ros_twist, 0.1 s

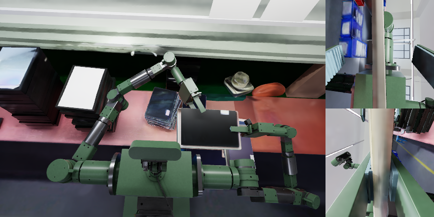R 211 -345 389, -1 100 6, 18 6 -98, 12. L 283 -192 410, -85 -50 -18, -18 -5 98, 86. Camera -100 -15 1176, 46 0 -89, 3 -100 2

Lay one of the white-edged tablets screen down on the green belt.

right_twist: {linear: {x: 0.000, y: 0.000, z: 0.000}, angular: {x: 0.00, y: 0.00, z: 0.00}}
right_gripper: {position: 0.000}
left_twist: {linear: {x: 0.000, y: 0.000, z: 0.000}, angular: {x: 0.00, y: 0.00, z: 0.00}}
left_gripper: {position: 0.045}
